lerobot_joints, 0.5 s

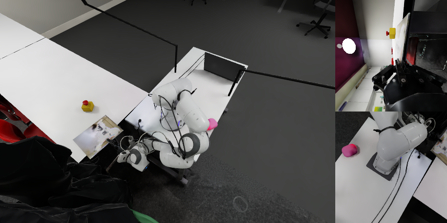R joints 65 92 -47 -133 -30 148 66, 303 357 -16, 100 0 2, 2 0 -100, 9. Camera -336 568 1052, 32 -50 -81, -84 -54 0
{"j1.pos": 65.0, "j2.pos": 91.7, "j3.pos": -47.3, "j4.pos": -132.6, "j5.pos": -30.1, "j6.pos": 148.1, "j7.pos": 65.8, "grip.pos": 10}

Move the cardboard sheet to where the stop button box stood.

{"j1.pos": 65.2, "j2.pos": 92.8, "j3.pos": -48.0, "j4.pos": -132.7, "j5.pos": -31.1, "j6.pos": 150.4, "j7.pos": 66.1, "grip.pos": 0}
